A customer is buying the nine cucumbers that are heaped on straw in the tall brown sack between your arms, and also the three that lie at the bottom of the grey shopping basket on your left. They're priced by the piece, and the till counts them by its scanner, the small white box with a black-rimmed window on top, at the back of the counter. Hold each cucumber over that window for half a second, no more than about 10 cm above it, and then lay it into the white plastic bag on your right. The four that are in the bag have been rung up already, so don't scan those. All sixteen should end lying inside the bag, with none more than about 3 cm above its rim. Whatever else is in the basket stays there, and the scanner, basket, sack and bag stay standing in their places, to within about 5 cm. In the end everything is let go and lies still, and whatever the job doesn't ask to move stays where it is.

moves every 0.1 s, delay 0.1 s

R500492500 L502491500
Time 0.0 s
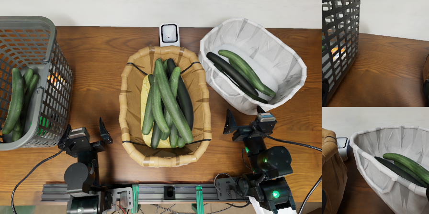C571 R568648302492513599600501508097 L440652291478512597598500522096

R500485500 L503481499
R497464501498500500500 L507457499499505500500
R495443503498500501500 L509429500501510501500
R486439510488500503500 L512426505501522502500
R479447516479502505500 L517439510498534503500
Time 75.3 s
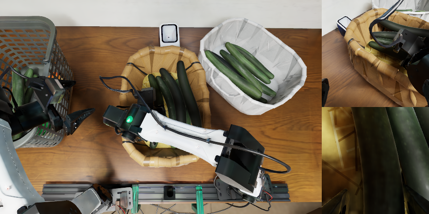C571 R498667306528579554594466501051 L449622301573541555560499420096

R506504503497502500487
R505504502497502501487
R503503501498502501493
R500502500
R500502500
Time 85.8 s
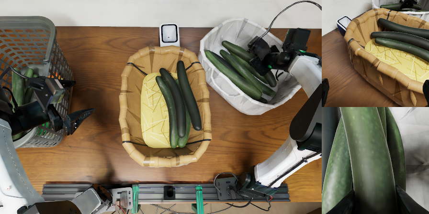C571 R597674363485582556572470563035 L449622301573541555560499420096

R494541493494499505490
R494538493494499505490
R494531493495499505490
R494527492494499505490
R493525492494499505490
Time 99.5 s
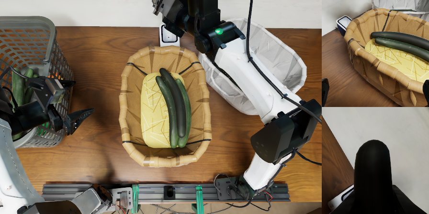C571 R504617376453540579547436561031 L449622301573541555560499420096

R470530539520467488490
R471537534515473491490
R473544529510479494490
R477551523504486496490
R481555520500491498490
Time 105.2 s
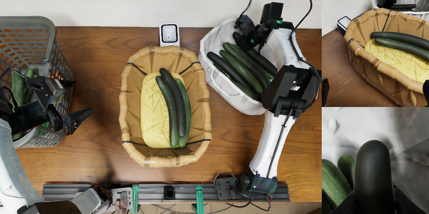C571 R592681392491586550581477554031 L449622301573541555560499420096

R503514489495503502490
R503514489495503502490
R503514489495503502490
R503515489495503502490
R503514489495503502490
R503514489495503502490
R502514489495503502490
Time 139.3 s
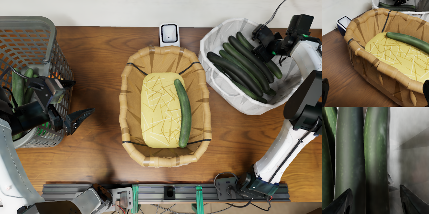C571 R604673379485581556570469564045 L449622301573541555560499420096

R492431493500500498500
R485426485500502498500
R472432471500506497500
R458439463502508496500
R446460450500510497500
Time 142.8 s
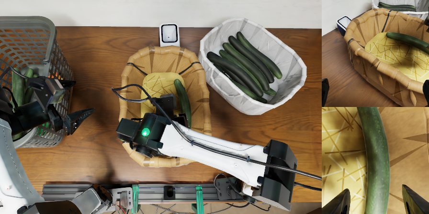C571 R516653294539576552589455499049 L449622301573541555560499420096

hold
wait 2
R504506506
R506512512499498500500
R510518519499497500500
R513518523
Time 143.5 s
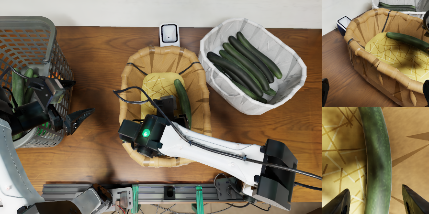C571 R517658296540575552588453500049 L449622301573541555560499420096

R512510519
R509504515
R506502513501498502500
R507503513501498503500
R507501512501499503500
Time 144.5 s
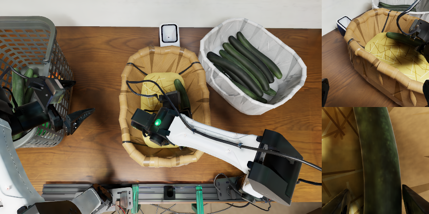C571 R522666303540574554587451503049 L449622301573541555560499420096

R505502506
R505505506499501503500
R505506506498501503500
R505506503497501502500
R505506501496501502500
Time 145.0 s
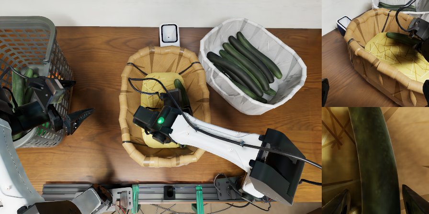C571 R523666306539573556588452502049 L449622301573541555560499420096

R504506500496501502500
R504506500496501502500
R504506500496501502500
R504506500496501502500
R504506500496501502488
R504506500496501502488
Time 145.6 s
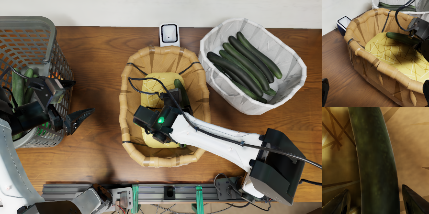C571 R523667306539573556587451502043 L449622301573541555560499420096

R503504500496501503494
R500503499497501503500
R500503498497501503500
R499503498498501503500
R500503498498501503500
R500503498498501503500
R500503498497501502463
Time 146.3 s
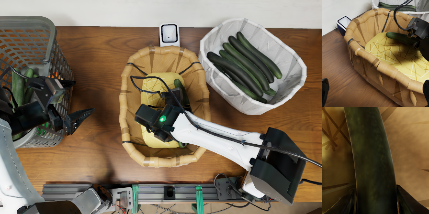C571 R524667306540574555587451502038 L449622301573541555560499420096

R500503498497501502463
R498503498498501503467
R498503498497501503467
R498503498497501503467
R498503498497501503490
R498503498497501503490
R498503498497501503490
R498503498497501503490
R498503498497501503490
R498503498497501503490
R498503498497501503490
R498503498497501503490
R498494498498501503490 L498493500499496501483
R498485498498501504490 L497486501497493503483
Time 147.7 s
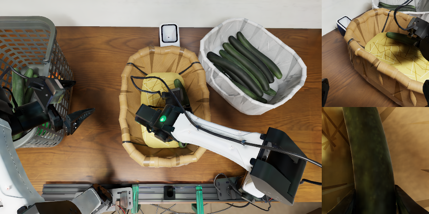C571 R524667306540573555587451502034 L449622301573541555560499420092

R497463499498500506490 L486477502493486507472
R496441500499500507490 L475470503489479510480
R494419508504498509490 L455479506486473513489
R490405517508497512490 L436492508483468514500
R489413537512489509490 L422504509481466515500
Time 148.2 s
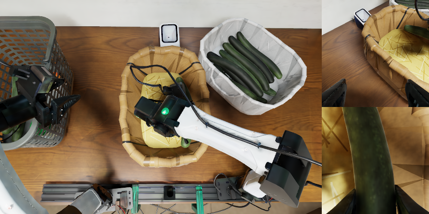C571 R525654305540577549587452506034 L441613303557552564574501433059

R490426555514482506490 L416512511479465515500
R493447569515473498490 L413515511479464515500
R496458576516468491490 L412514509480463515500
R499464575515464486490 L414511506481464515495
R502471571513463481490 L416511504482465515495
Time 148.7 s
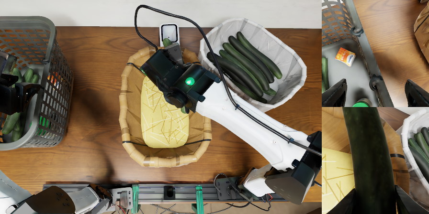C571 R518636332518570570590459518034 L410616308518574565594506467058

R498475569512461481490 L426508502485469514500
R493479570512460481490 L436507500487473512500
R487488571511460481490 L451503498491479510500
R482491573511459482490 L463501497493484508500
R477483575513459487490 L475499496496488506500
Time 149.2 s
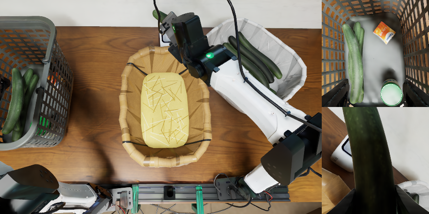C571 R519634367494556582564439547034 L388620311489585552598516494054

R475473575516459490490 L482498497498492504500
R475481566514465493490 L486498497498494503500
R476493557512469495490 L488498498499495503500
R477510542507477497490 L489499498499495502500
R480521532504483499490 L490500497499495502500
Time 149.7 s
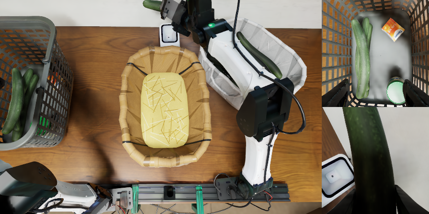C571 R515641395469552579537430561034 L386619311485585550598519498054

R484525523502489500490 L491499498499496501500
R488523520501492501490 L493499499
R491514518502495502490 L496500500
R493505518503497503490
R493492515505498504490
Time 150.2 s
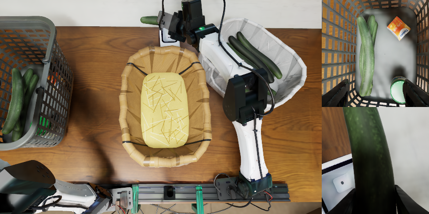C571 R512662400465559572529433569034 L383619310482585549598520501054

R493485512506498504490
R494477510506498504490
R494473510507498504490
R494471509507498504490
R495473508506498504490
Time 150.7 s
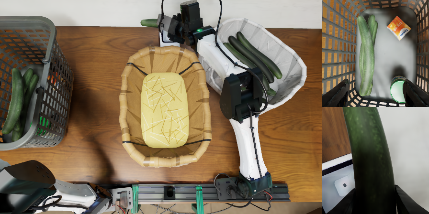C571 R512666402465560572529434570034 L383619310482585549598520501054

R495473508506498504490
R495473508506498504490
R496478506505499503490
R497487503503499502490
R498493501
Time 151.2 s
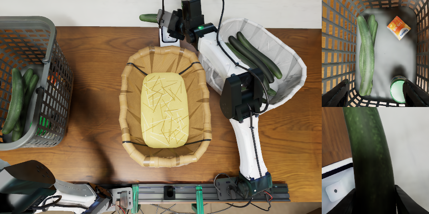C571 R511661404462556573530432567034 L383619310482585549598520501054

R499495501
R499495501
R500496501
R500498501
hold
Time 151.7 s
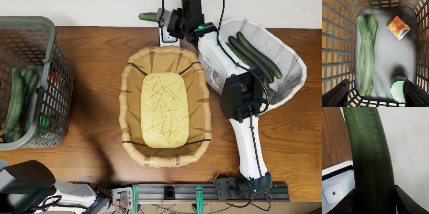C571 R511660404462555574530432567034 L383619310482585549598520501054

hold
hold
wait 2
R501493499 L498506503501499500500
R502486498502500500490 L496512507501498500500
R504469495504500501490 L491529514501494499500
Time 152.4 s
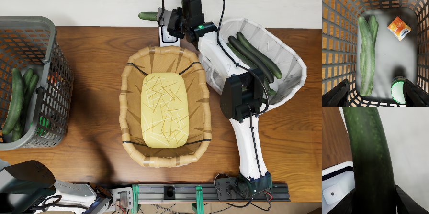C571 R511659404461555574530432566034 L382619311481585550598521502054

R507454492505499502490 L488545518500491497500
R518432485506500503490 L486558521499488496500
R527413479506500505490 L485565524498486495500
R545418471502503506490 L486568525497486494506
R558434466498506506490 L487567523497486494506
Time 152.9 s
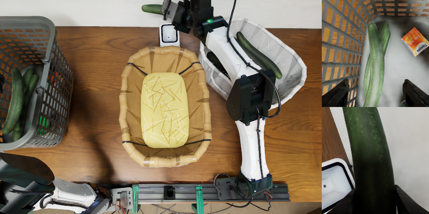C571 R518641401461550577534430563034 L372638322475582552597520515056

R568468462491509506490 L489557518497487496500
R570493463486511506490 L493548514497489496500
R569509462482511507490 L497535509497492497500
R567511462482511507490 L500527505497494498500
R566505462484511508490 L503518502498496499500
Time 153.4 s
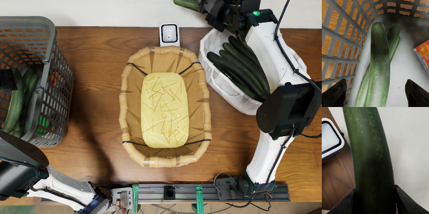C571 R550638390470562572548445568034 L367653328472583548595517526059

R565499461486511508490 L505514501498497499500
R564497461486511508490 L506513500497498499500
R563499461486511508490 L506513500497499499500
R561503462486510507490 L506513500497499499500
R560503465487510507490 L506513500497499499500
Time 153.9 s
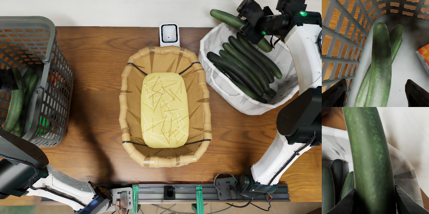C571 R579643377477575561564464568034 L367653328471583548594517528059

R550515471491507505490 L505511500
R541532478494505504490 L503507499
R520554482494501503490 L501503499
R503567483493498503490
R492560487494497502490
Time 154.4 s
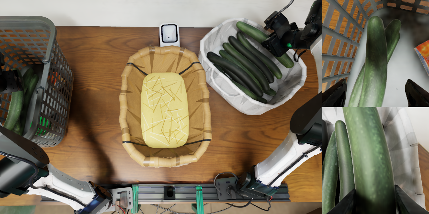C571 R602654370482580557575473561034 L368656328472584546594516529059

R489552488495497502490
R489545489495497503490
R489543488494497503490
R489542489494497503490
R489542489494497503490
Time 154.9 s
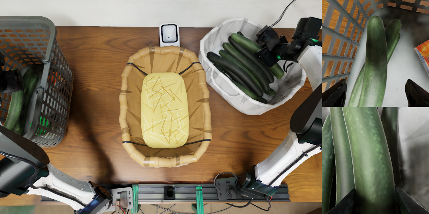C571 R602668369483580557574472561034 L368657328472584546594516529059

R489539489494498503490
R489535488494498503490
R489528488495498503490
R489522488495498503490
R489518489495498503490
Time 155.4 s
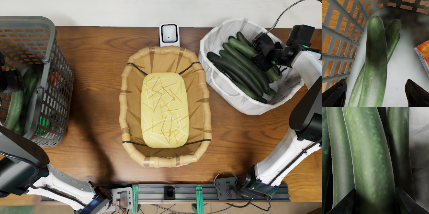C571 R602675369482580557574473561034 L368657328472584546594516529059

R489518489495498503490
R490518489495498503490
R490518489495498503490
R491517489495498503490
R491518489495498503490
R491515490495498503490
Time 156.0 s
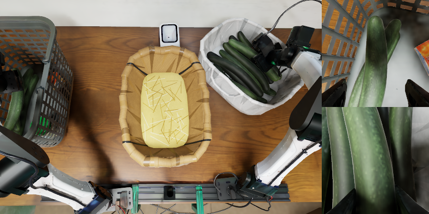C571 R602675369482580557574473561034 L368657328472584546594516529059

R491515490495498503490
R491515491495498502490
R496508495498499501514 L498506502
R500500500500500500513 L497512504
R500501500500500500511 L495524508
R502496503 L493535510
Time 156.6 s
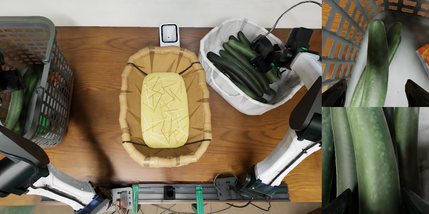C571 R601677368481581556574474562046 L367657330470583547594517529059

R503486503 L494539510497500498500
R503477503500500499500 L495536508497500498500
R503461504 L496525507
R504448507502500498500 L496519505
R506448510504500497500 L497515503
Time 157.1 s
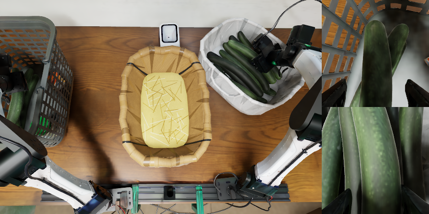C571 R600674366479583551574480564046 L365667334471583547594517528059

R506442511506500497500 L497515504
R506441508505500497500 L497514505
R506443508506500497500 L497513505
R506447509507500496500 L497511505
R505454506505500497500 L496508505
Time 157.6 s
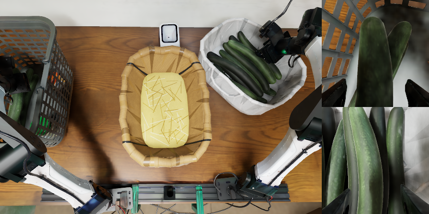C571 R600660367478584550574481564046 L364671335471584546595517528059

R505458505505500497500 L496506504
R505463506505500497500 L495505504
R504471504504500497500 L496504505
R504475504503500497500 L496504505
R504479503502500497500 L496503504
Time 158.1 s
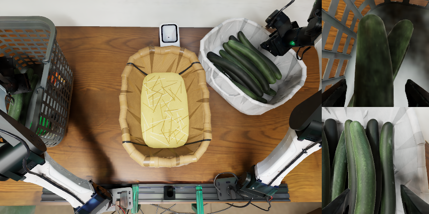C571 R600649368478583552574480564046 L364673335472584546595517528059

R505480504502500497500 L496501505
R505483504502500498500 L496501504
R505485504 L496501504
R505488504 L496499504
R505490503502501497500 L496496504
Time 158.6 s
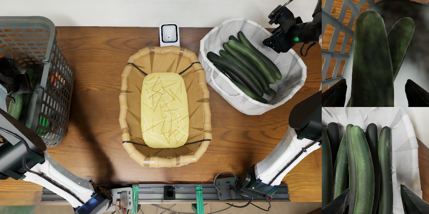C571 R600645368477582552573480565046 L364675335472585545595516528059

R505491503502501497500 L497495503
R505492502 L498497501
R505492502 L499500500500500500479
R505492502 L500500500500500499479
R505492502 L500501499500500499489
